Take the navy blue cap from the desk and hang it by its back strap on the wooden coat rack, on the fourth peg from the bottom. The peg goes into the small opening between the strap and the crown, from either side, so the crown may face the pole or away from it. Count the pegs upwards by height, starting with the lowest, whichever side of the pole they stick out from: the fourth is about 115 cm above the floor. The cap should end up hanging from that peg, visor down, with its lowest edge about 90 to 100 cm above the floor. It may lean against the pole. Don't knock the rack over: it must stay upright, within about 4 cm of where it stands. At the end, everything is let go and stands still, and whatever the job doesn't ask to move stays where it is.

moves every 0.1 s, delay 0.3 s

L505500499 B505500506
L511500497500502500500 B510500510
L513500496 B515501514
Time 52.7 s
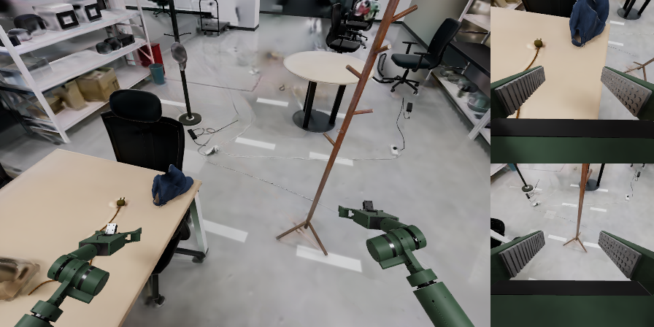C542 R604682392503567574600500495085e609637253 L390699376500570572600501499087e386639237 E500543

L512500497500502500500 B518501516
L513500497500503500500 B519502517
L512500496 B519502517
L512500496500502500500 B519502517
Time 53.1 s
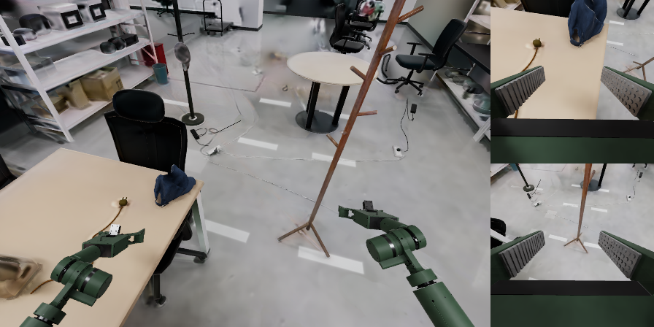C542 R604682392503567574600500495085e609637252 L395698375502569572600501496087e388640236 E500543

L513500496500503500500 B519502517
L512500496 B519503517
L512501496500502500500 B520503518
L512501496500503500500 B520503518
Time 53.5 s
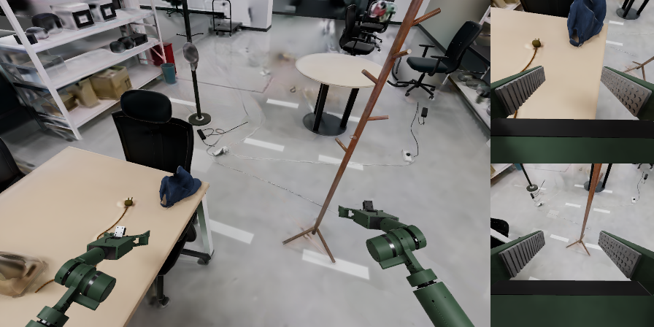C542 R604682392503567574600500495085e609637252 L400698373504569572600502493087e389640235 E500543

L512500496 B520503518
L512500496500502500500 B519503518
L512500495500503499500 B519503517
L512500495 B519502517
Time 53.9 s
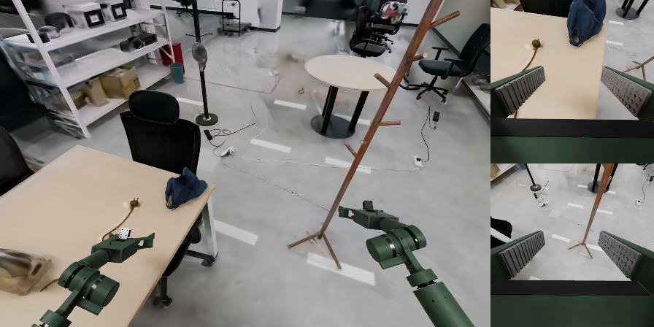C542 R604682392503567574600500495085e609637252 L405699371506569572599502490087e390640233 E500543

L512500495500502500500 B519502518
L512500495500503500500 B519502518
L511500495 B519503518
L512500495500502500500 B520503517
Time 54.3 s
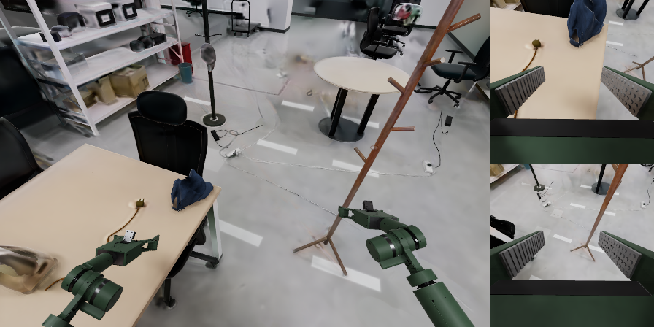C542 R604682392503567574600500495085e609637252 L411698369509569572599501486087e391640232 E500543

L512501495500503500500 B520503517
L511501495 B520503517
L512500495500502500500 B520502517
L512500495500503500500 B519502518
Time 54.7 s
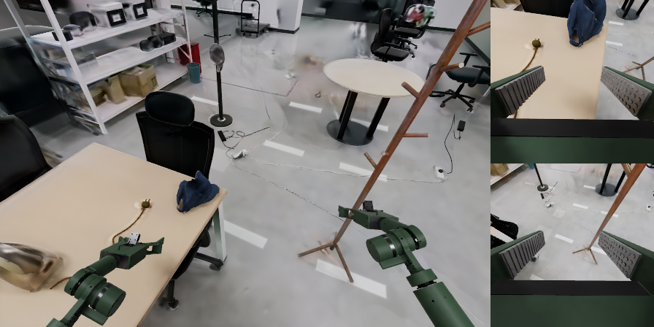C542 R604682392503567574600500495085e609637252 L416699367512569571598501482087e392640230 E500543

L511500495 B519502518
L512500494499502500500 B519503518
L512500494499503500500 B519503518
L511500495 B520503517
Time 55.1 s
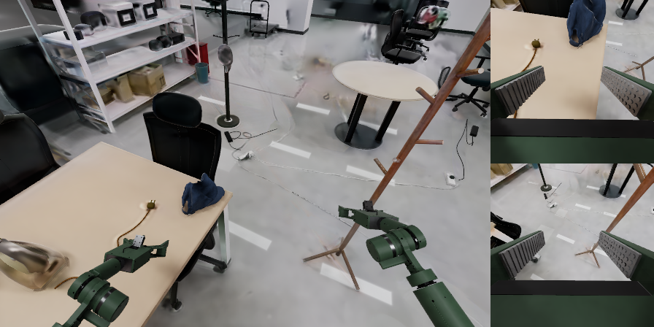C542 R604682392503567574600500495085e609637252 L421699365514569571598502480087e393640229 E500543

L511500494500502500500 B520503517
L512500494 B520502517
L511500494500502500500 B519502517
L512500494500503500500 B519502518
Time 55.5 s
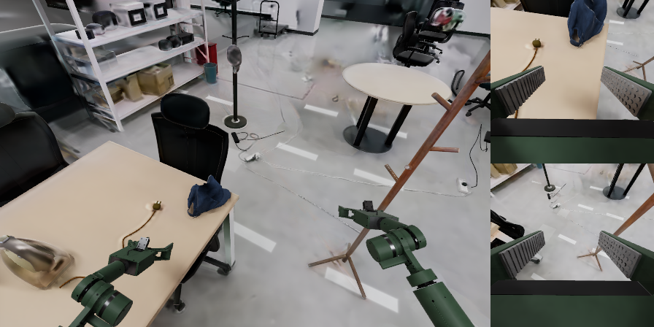C542 R604682392503567574600500495085e609637252 L426698362516570570597501476087e394640228 E500543

L511500494 B519503518
L511500494500502500500 B519503518
L512501493500503500500 B520503518
L511500493 B520502517
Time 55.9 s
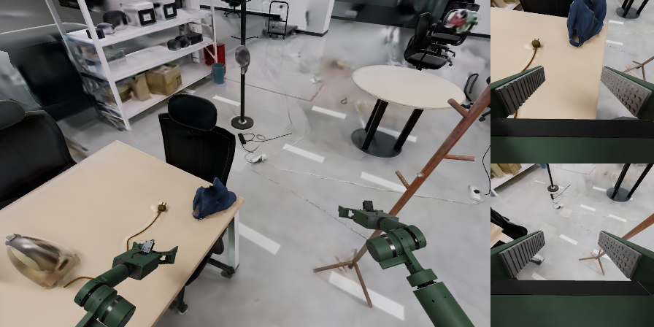C542 R604682392503567574600500495085e609637252 L430698360518570569596502473087e395640226 E500543

L511500493500502500500 B520502517
L511500493500503499500 B520502517
L510500494 B519502517
L511501493500502500500 B519503518
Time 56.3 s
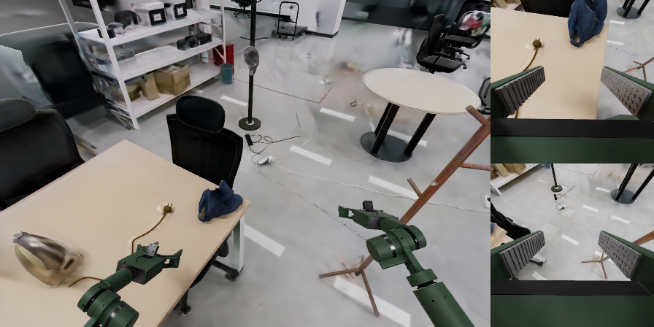C542 R604682392503567574600500495085e609637252 L436699357520570569595502470087e396639224 E500543

L511500493500503500500 B519503518
L510500493 B520503518
L511500493500502500500 B520502517
L511500493500503500500 B520502517
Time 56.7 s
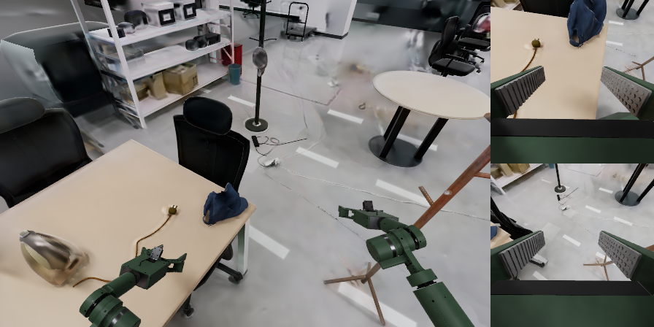C542 R604682392503567574600500495085e609637252 L440698354523569568594501466087e396639222 E500543

L510500493 B520502517
L511500492500502500500 B519502518
L511500492 B519502518
L510500493500502500500 B519503518
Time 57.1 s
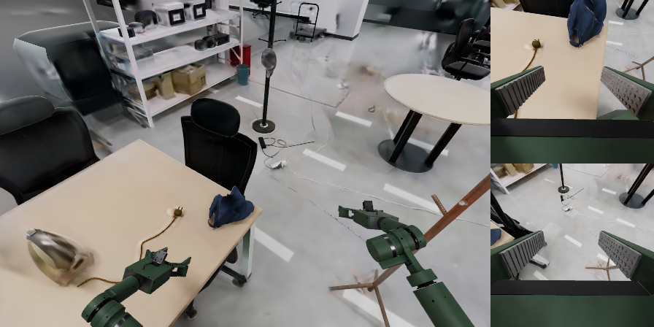C542 R604682392503567574600500495085e609637252 L444698351525569567593502464087e397639220 E500543

L511500492500503500500 B520503517
L510500492 B520503517
L510501492500502500500 B520502517
L511501492500503500500 B520502517
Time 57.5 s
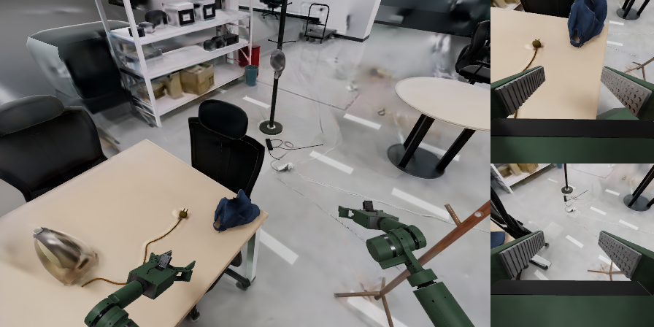C542 R604682392503567574600500495085e609637252 L449698347528569566592501460087e398639219 E500543

L510500492 B520502518
L510500492500502500500 B520502518
L510500492500503500500 B520502518
L509500492 B519502518
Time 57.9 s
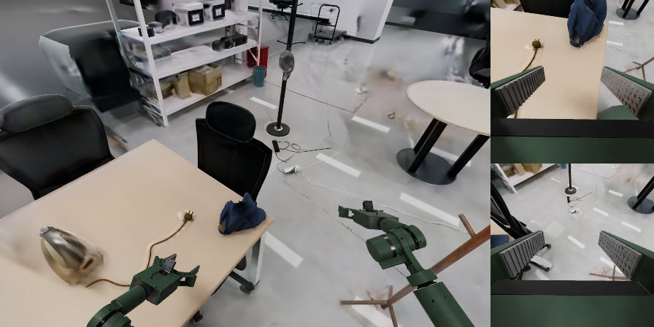C542 R604682392503567574600500495085e609637252 L453699344529569566591502458087e399638217 E500543

L510500492500502500500 B519502518
L510500491499503500500 B519502517
L510500491 B520502517
L510500492500502500500 B520503517
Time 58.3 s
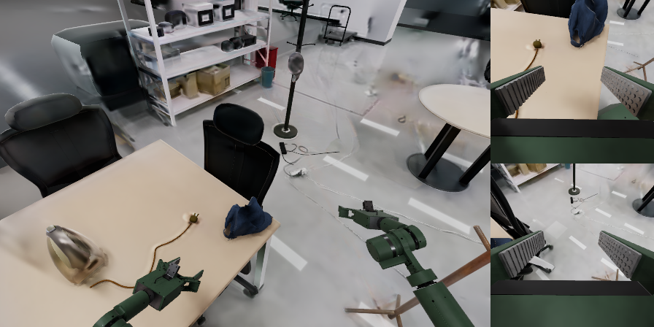C542 R604682392503567574600500495085e609637252 L458699341532569565589502455087e399638215 E500543

L510500491500503499500 B520502518
L509500491 B520503518
L509500491500502500500 B520502518
L510500491500503500500 B520502517
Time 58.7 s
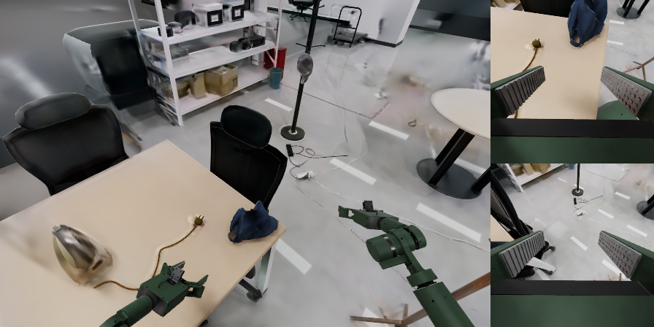C542 R604682392503567574600500495085e609637252 L462698337534570563587501451087e400637213 E500543

L509500491 B520502517
L509500491500502500500 B519502517
L509501491500503500500 B519502517
L509501491 B519502518
